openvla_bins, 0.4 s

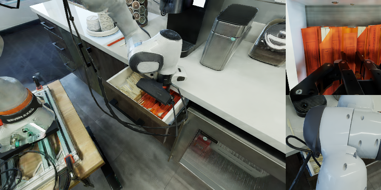R 79 37 687, -1 65 76, -75 -51 43, 20. Camera 451, -2 -65 -76

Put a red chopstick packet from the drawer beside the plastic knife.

128 129 128 128 128 128 0
